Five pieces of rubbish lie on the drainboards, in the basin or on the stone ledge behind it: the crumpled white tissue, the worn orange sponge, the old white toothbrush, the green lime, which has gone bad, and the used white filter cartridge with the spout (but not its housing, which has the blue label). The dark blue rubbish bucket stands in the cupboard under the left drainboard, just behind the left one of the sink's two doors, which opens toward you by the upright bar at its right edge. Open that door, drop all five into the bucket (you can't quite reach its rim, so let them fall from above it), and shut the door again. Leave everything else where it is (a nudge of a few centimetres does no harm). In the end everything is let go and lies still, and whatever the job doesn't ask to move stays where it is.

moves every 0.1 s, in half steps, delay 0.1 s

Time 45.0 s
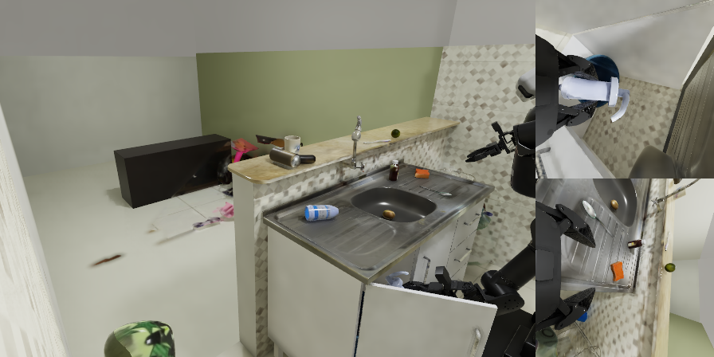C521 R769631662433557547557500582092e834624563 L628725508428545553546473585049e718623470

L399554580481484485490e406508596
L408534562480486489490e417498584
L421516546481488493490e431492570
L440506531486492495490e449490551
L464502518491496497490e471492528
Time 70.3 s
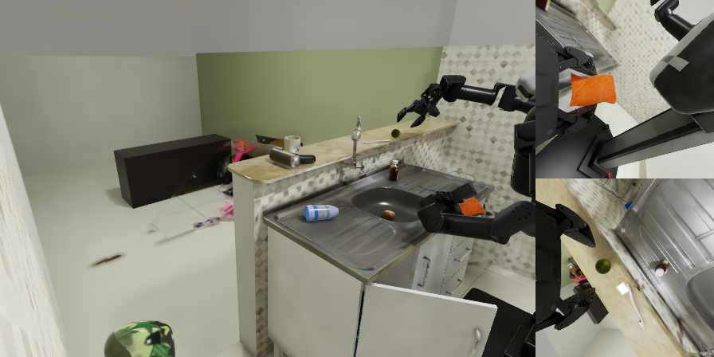C521 R697593707463582545407467484093e798548645 L711649545585534540514560421066e696613458

L489508465500494503490e514488477
L495502485e505494491
L498500496
hold
hold
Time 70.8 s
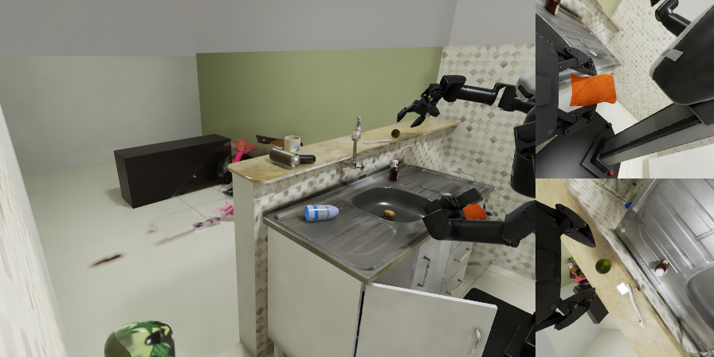C521 R697593707463582545407467484093e798548645 L709650539583536543515560421066e700610452

hold
L501498501501490490490e513502495
L497496506501464465490e545504485
L480506498495428432490e587500469
L448536467489396413490e621490457
L414580410478374410490e642472453
L404620337467366416490e646454457
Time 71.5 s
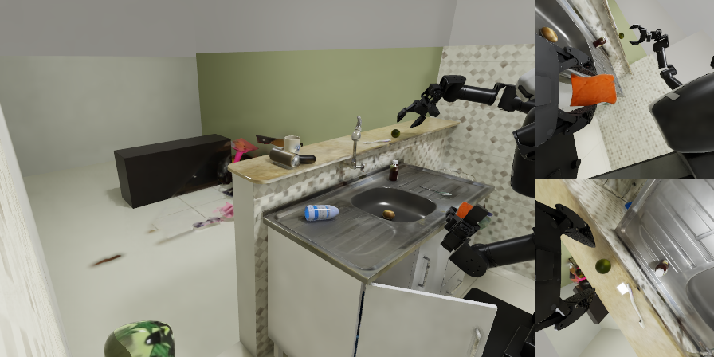C521 R697593707463582545407467484093e798548645 L700652536553501585579535450066e716609447

L422634277461372430490e633444464
L460620266462394450490e605446476
L493576328472434471490e566462488
L507530423487474488490e528482496
L501506484497494497490
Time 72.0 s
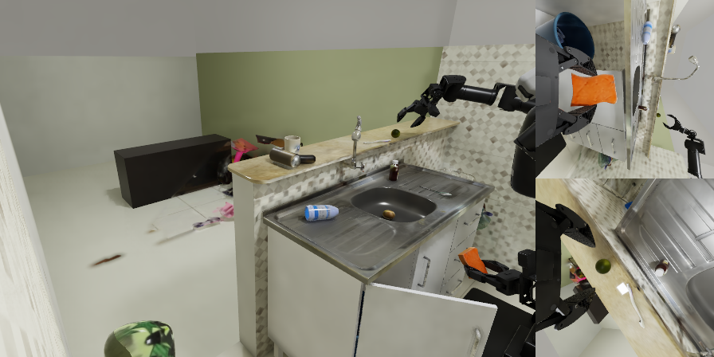C521 R697593707463582545407467484093e798548645 L686676492472520594595490531066e742599440

hold
hold
hold
L490508504500498500490e496506504
L465530514500490497490e488522513
L431558529500480492490e474542528
